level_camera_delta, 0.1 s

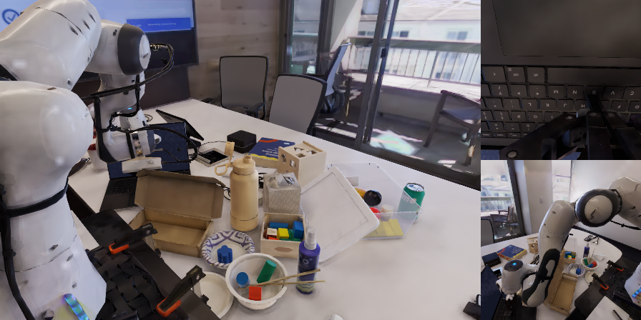R -393 610 1030, -5 97 23, -97 1 -23, 0. Camera 638, -1 45 89, 100 2 0

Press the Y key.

R498477508501500501500
